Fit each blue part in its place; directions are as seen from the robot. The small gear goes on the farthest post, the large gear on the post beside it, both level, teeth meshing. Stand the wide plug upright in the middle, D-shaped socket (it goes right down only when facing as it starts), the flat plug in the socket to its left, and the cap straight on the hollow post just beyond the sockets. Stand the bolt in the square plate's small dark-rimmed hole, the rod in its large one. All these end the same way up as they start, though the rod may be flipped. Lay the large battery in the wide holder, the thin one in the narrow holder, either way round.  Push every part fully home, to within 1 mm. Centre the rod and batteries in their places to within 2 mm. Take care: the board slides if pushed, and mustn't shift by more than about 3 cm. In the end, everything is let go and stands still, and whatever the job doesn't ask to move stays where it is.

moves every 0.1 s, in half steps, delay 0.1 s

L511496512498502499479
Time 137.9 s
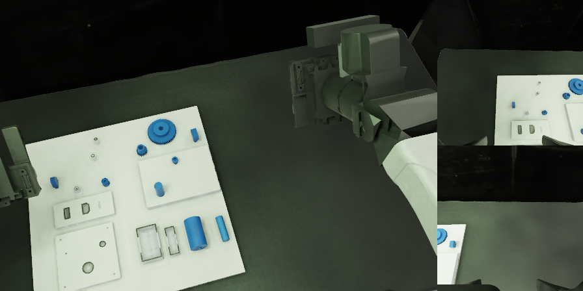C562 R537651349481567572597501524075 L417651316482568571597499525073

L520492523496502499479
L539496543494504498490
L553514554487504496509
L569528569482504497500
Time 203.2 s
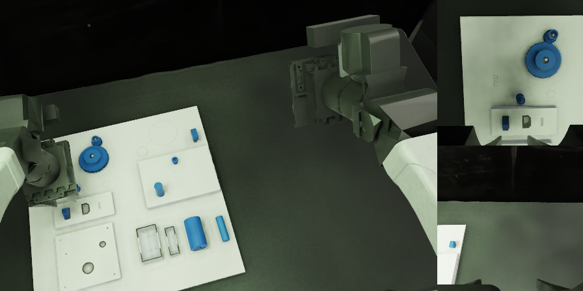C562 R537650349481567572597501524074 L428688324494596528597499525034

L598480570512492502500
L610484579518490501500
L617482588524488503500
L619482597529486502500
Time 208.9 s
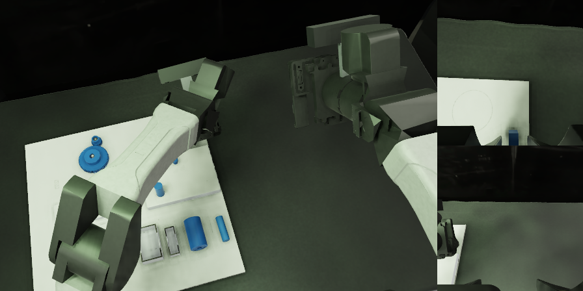C562 R537650349481567572597501524074 L484699363483582554595499531034

hold
hold
L500500500500500500466
L500500500500500500466
L500500500500500500482
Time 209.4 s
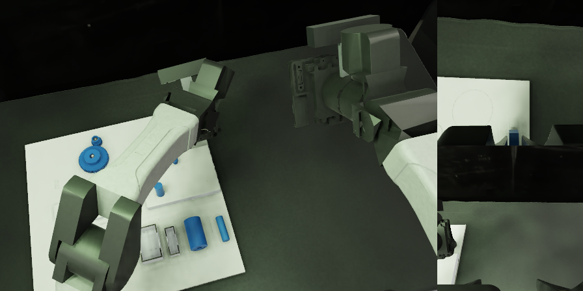C562 R537650349481567572597501524074 L484700363482582554595500531010

L500500500500500500491
L500500500500500500491
L500500500500500500491
L501458504509500497491
L503416509517500493491
L494402498514502494491
L486388492512502495491
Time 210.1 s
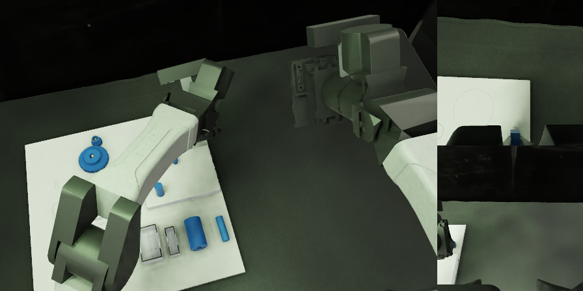C562 R537650349481567572597501524074 L484698363483582555595499531010

L467398477510502495491
L452418471512502493491
L425438456513502491491
L409448447513504491491
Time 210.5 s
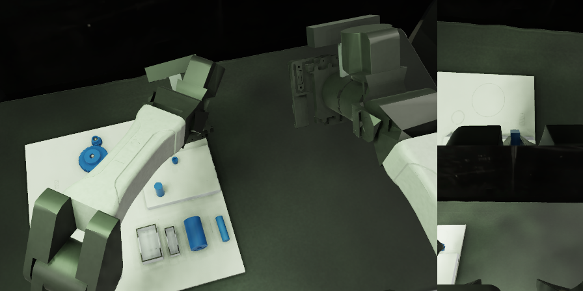C562 R537650349481567572597501524074 L475690354485582556595495532010

L395452434516506488491
L390452429521508486491
L386456421523508486491
L387462419523510486491
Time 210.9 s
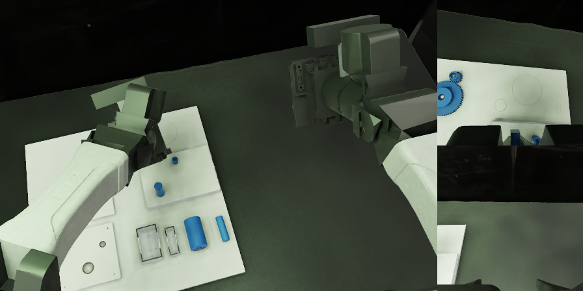C562 R537650349481567572597501524074 L455688341490578562593485534010

L396472422522512488491
L403478427522514490491
L419486438519514491491
L429490445519516491491
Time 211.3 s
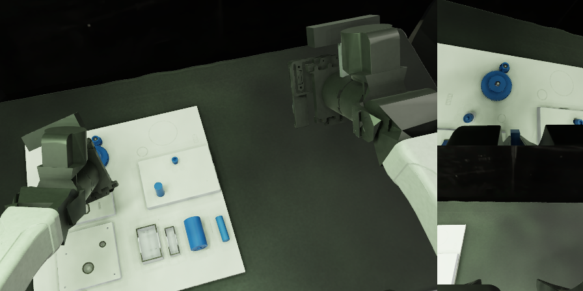C562 R537650349481567572597501524074 L437689328495574568591476533010

L446500458519516493491
L456508466516516496491
L478514483513514500491
L491516495512512502491
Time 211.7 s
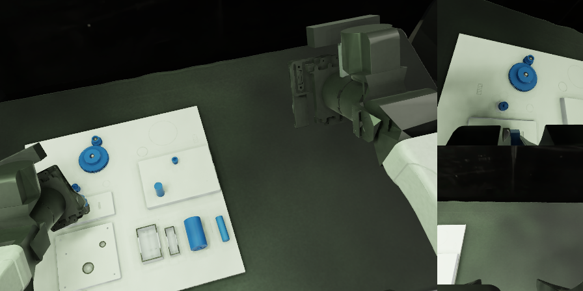C562 R537650349481567572597501524074 L430694321500571570591471530010

L498506506511510504491
L496506505507506504491
L494502505505504504491
L493496504505504504491
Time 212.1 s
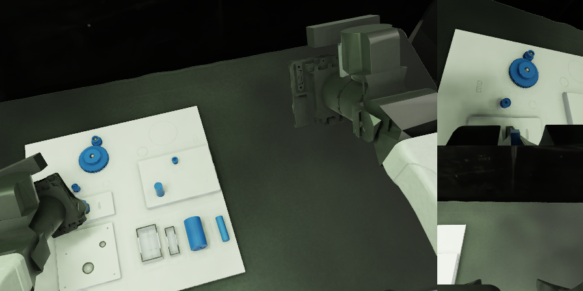C562 R537650349481567572597501524074 L431697321502569572591469527010

L492492506505502504491
L491490508506502506491
L491490508505502506491
L492490506505502506491
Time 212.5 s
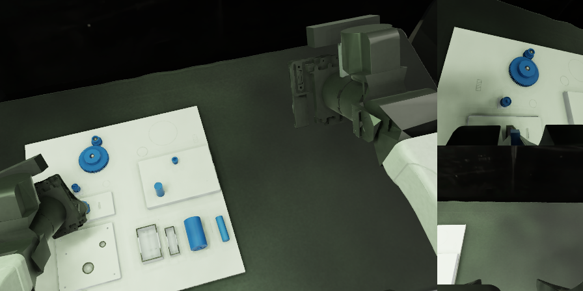C562 R537650349481567572597501524074 L431697321503569572592469526010

L492490506505502504491
L494490506
L496492505
L499494502
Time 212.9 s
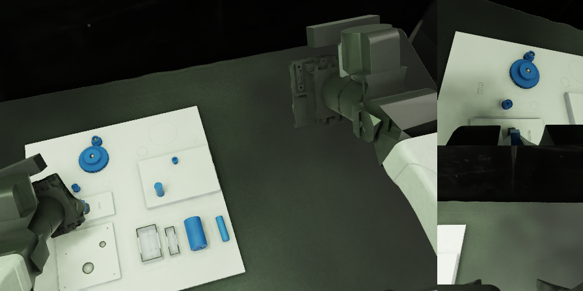C562 R537650349481567572597501524074 L430696322502568573592470525010

L499494502
L499494502
L499494502
L499494502
L499494502
L499494502
L499494502
hold
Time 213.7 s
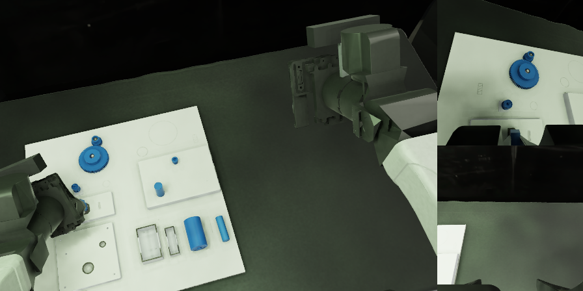C562 R537650349481567572597501524074 L430696322503568573592470524010

hold
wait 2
L500504500
L498508499498500499491
L499512498
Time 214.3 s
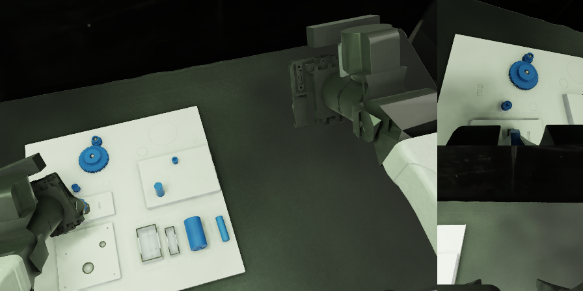C562 R537650349481567572597501524074 L430695322502567574592470524010

L502518494494500500491
L502518494494500500491
L502516494494500500491
L502518494494500500491
L502516494494500500491
L502518494494500500491
L502516494494500500491
L502516494494500500491
L501514496
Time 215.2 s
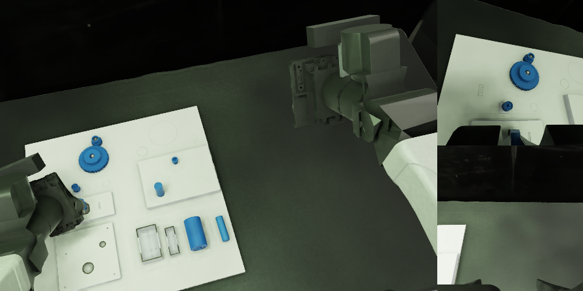C562 R537650349481567572597501524074 L429696322502568574592470525010

L501510496
L501504498
hold
hold
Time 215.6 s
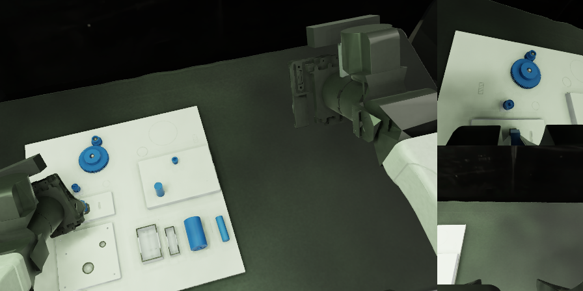C562 R537650349481567572597501524074 L429697322503569573592470525010

hold
hold
L495512484493498502491
L489522467486496506491
L489524467483496507491
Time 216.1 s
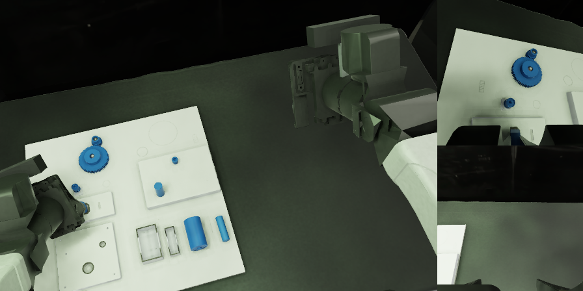C562 R537650349481567572597501524074 L430698321503569572592470525010

L488526469484496510491
L487526469481496515491
L485528466478496518491
L485528468475498522491
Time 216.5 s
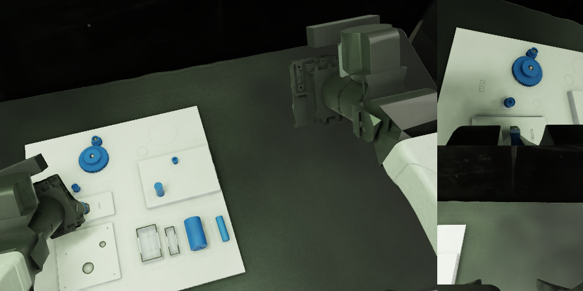C562 R537650349481567572597501524074 L430698321501571570593473526010

L485530468472498523491
L484530470472498525491
L484530470472498525491
L484530470472498525491
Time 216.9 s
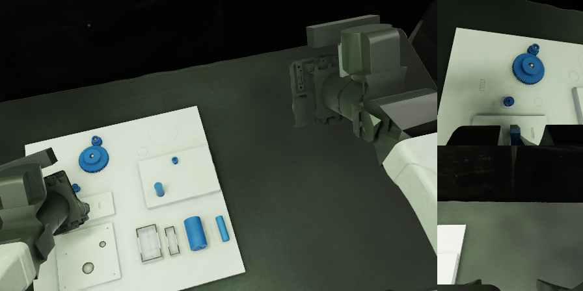C562 R537650349481567572597501524074 L430697321495577564595483527010

L484528470472500525491
L484528470472500523491
L486526471472500523491
L487524475477500522491
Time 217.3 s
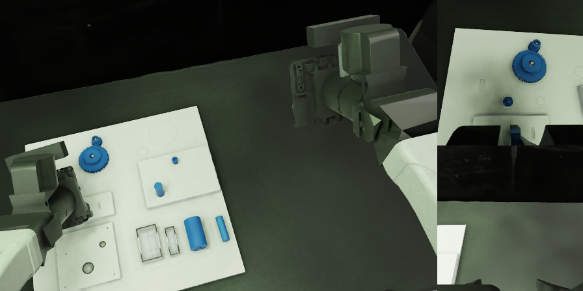C562 R537650349481567572597501524074 L430698321491580559596491526010

L487522479479500521491
L494522492488500513491
L501520504494502506491
L501518502
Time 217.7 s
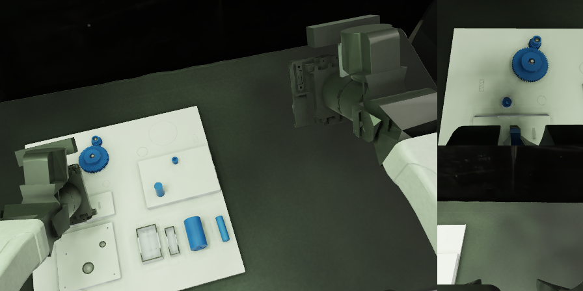C562 R537650349481567572597501524074 L431699322487582556597498526010

L500514500497502503491
L501508498
L501506498
L501506498
L501506498
L501506498
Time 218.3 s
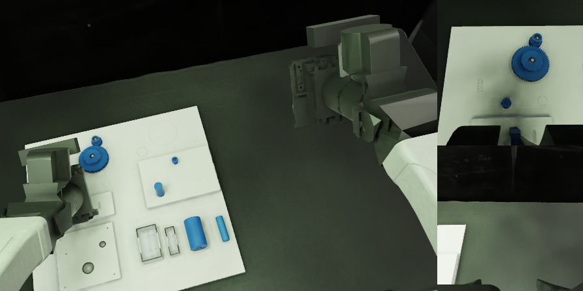C562 R537650349481567572597501524074 L431700322487582555597499525010

L501506498
L501506498
L499506498
L499506498
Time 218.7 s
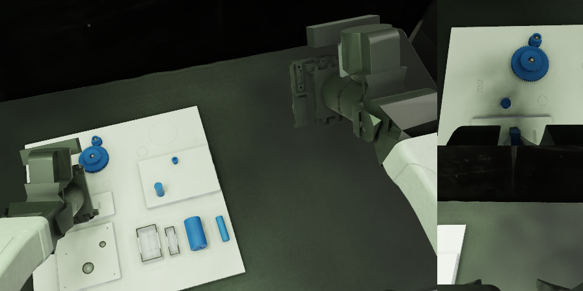C562 R537650349481567572597501524074 L431700322486582555597499525010

L500502500500500500519
L500496500500500500519
L500454508515500500517
L502406520532500499500
L516402522521504498500
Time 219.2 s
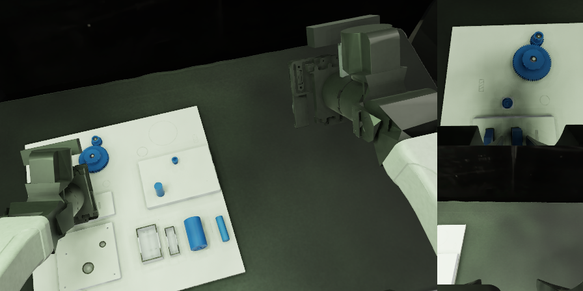C562 R537650349481567572597501524074 L430697322485581557597500525028

L530418519507506496500
L555446533493510496500
L570452553491512495500
L590462567490514493500
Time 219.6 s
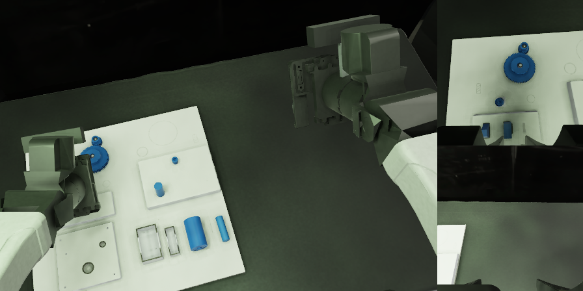C562 R537650349481567572597501524074 L437690324488584552598503518028

L603466575490514493500
L613468583494514492500
L619470584497514491500
L612474578497512489500
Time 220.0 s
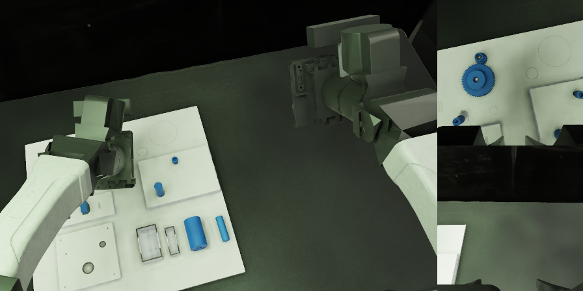C562 R537650349481567572597501524074 L454690334494590543600504505028

L603478573497512489500
L591482563500510487500
L586484555500508487500
L569492540500506487500
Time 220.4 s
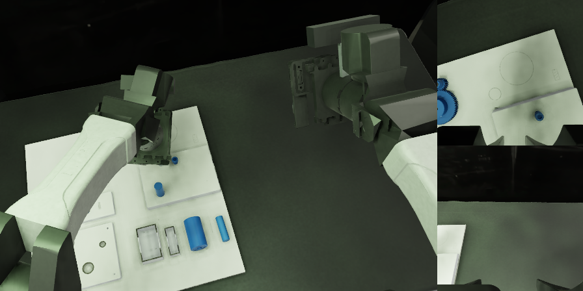C562 R537650349481567572597501524074 L467691344497592538600505496028

L557498534502504486500
L538500520502500486500
L527498514504498489500
L523488513506498487500
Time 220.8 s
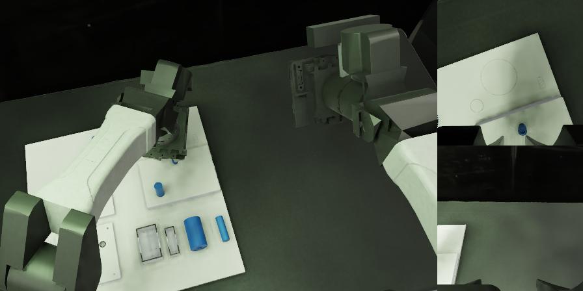C562 R537650349481567572597501524074 L471694346499593536600504494028

L523484513506498487500
L520484508504498489500
L520484508504498489500
L520484508504496489500
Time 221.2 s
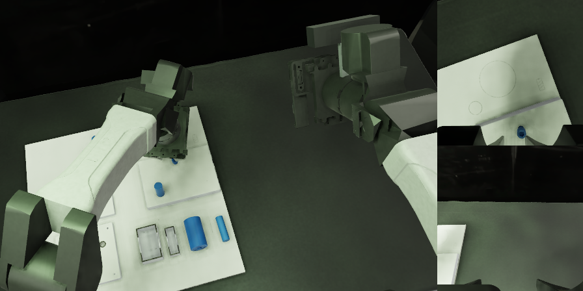C562 R537650349481567572597501524074 L472694347499593537600504494028

L520484508504496489500
L519484508503498490500
L514486508504498493500
L508490507
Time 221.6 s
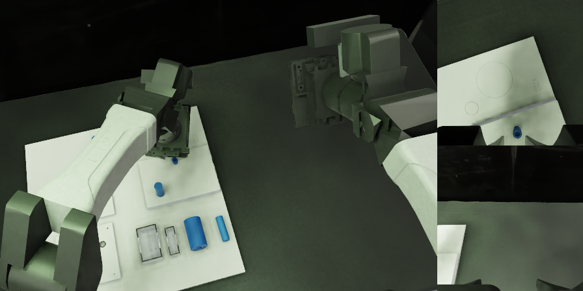C562 R537650349481567572597501524074 L474693347502592538600500495028

L503494503
L501494502
L499494504
L499496502
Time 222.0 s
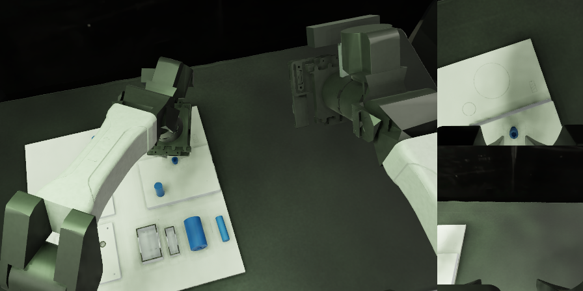C562 R537650349481567572597501524074 L474693347503592538600499495028

L499496502
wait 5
L499512498498502501508
L499526496493500502508
L498534493491502503505
L496540493491500503500
L496538493491500503500
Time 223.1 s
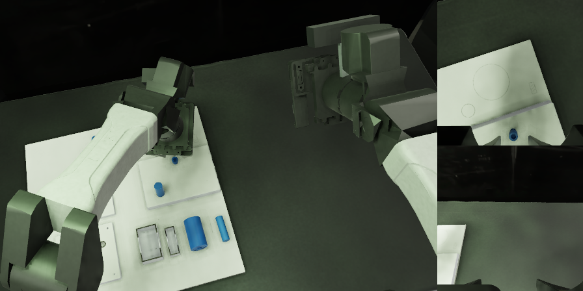C562 R537650349481567572597501524074 L474695348503593538600499495036

L496532493491500503500
L496528493493500504500
L498522493493500502500
L498518493495502503500
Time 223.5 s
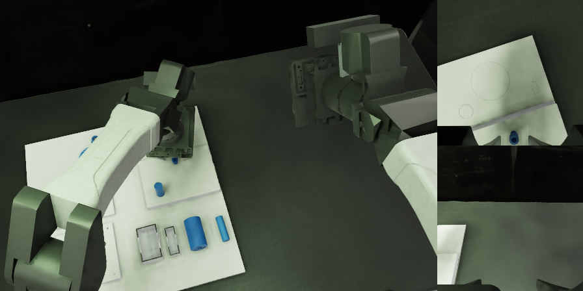C562 R537650349481567572597501524074 L474696347502593536600499495036

L498518493
L498518493495500503500
L498518493
L497514495
L497508495
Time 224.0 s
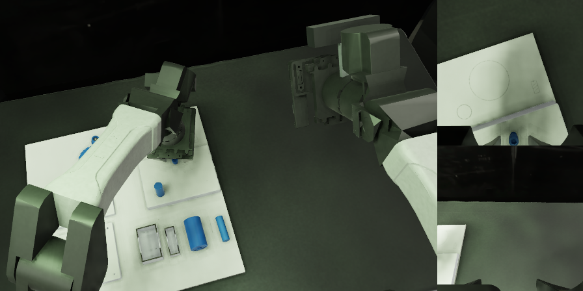C562 R537650349481567572597501524074 L474698347502594535600500495036

L497504495
L497504497
L497502497
L497502497
L497502497
L497502497
L499502498
L499502498
L499502498
L499502498
L499502498
L499502498
L499502498
L499502498
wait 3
L498500499500500500464
L498500499500500500464
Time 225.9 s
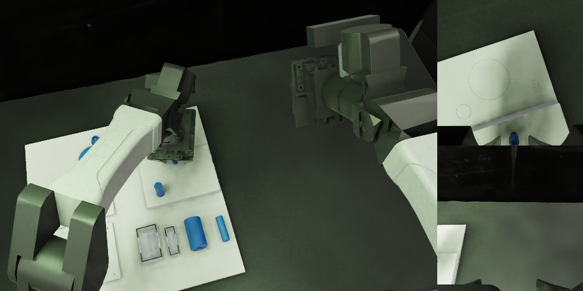C562 R537650349481567572597501524074 L474698347502594534600500495021

L500500500500500500480
L500498500500500500490
L500498500500500500490
L500498500500502500490
L502456507510500495491
L505414512519500491490
L496382499516498496490
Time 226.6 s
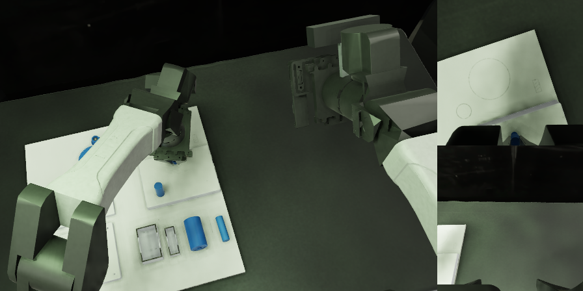C562 R537650349481567572597501524074 L474698347502594535600500495010

L490356486511498499490
L478366475509494505491
L473388479517490507491
L455414457516484515491
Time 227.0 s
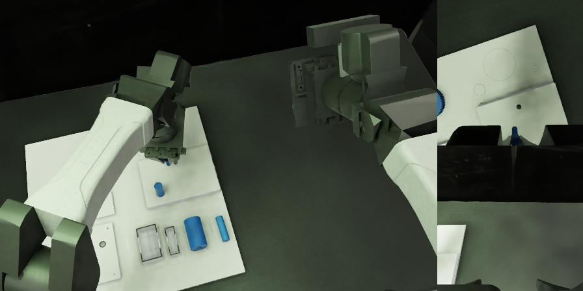C562 R537650349481567572597501524074 L470682339496595532600505497010

L441434434513478521491
L424458406511474526491
L415472395513470531491
L414486398518470531491
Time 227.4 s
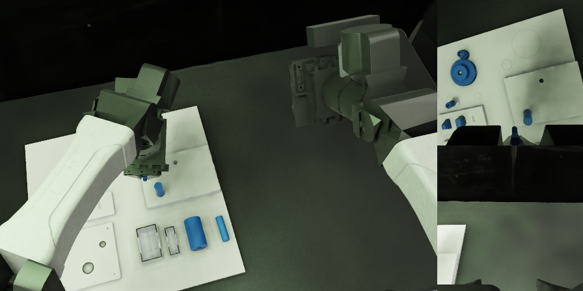C562 R537650349481567572597501524074 L459679323481593530598518506010

L417494410522470530491
L427512425522474525491
L438528437520476523491
L458540460518482516491
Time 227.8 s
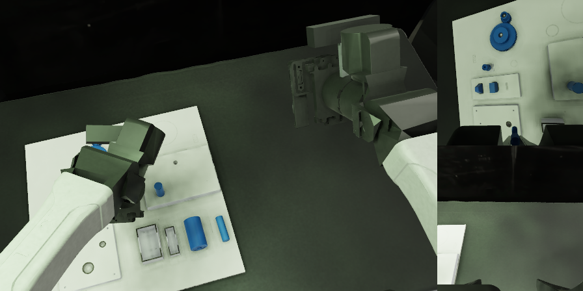C562 R537650349481567572597501524074 L447684308463587532593533519010

L472544475515486511491
L485538493513492504491
L494532500512494502491
L500518508511496499491
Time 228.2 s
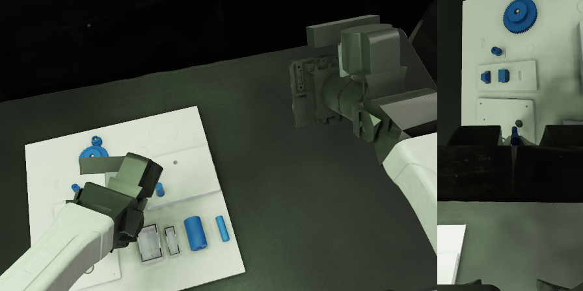C562 R537650349481567572597501524074 L443694303457584533590537524010

L501512509509496499491
L503504509507498498491
L502500507506498500491
L502498507506498500491
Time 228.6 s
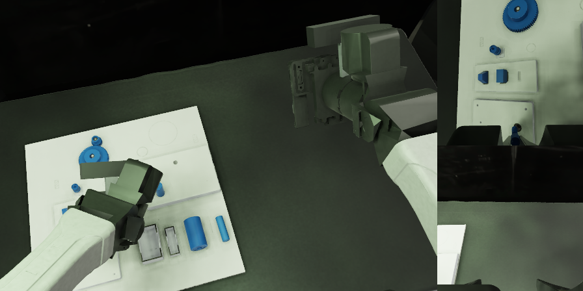C562 R537650349481567572597501524074 L443695303456584533590537524010

L504498507507498498491
L503498509507498498491
L505496510505498497491
L505496506
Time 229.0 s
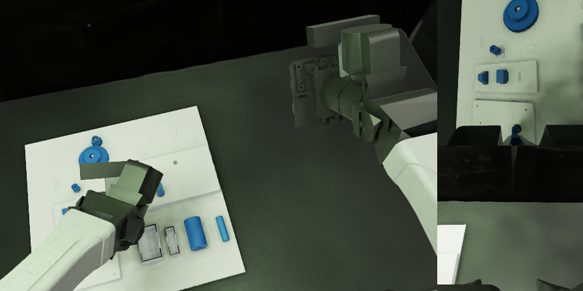C562 R537650349481567572597501524074 L443696304456583534590537525010

L503496505
L503496505
L503496505
L503496505
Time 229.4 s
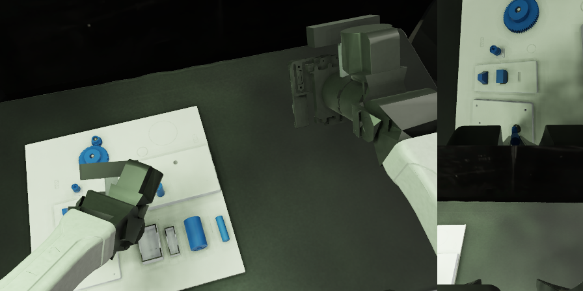C562 R537650349481567572597501524074 L443695304457583534590536526010

L501496504
L501496504
L501496504
L501496504
L501496504
L501496504
L501496504
L501496502
L501496504
L501496502
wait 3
L501500498
hold
L501504496498500499491
L501506496496500499491
L502510494
L502512494494502500491
L502512494494502500491
L502512494494500500491
L502512494494500500491
L502512494494500500491
